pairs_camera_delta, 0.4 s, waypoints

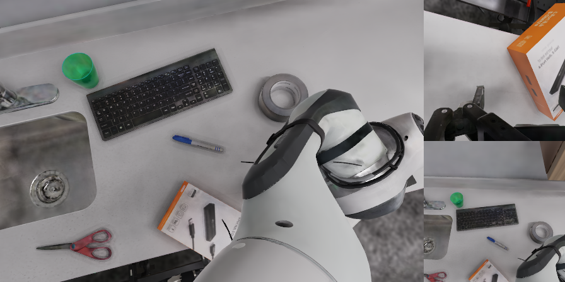R 121 132 670, -51 42 75, -73 25 -64, 82. Camera 758, 0 -26 -97

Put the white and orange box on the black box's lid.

position x=-22 y=+112 z=-16 rotation rx=-15.5 ry=-14.8 rz=+8.8 grip=+1
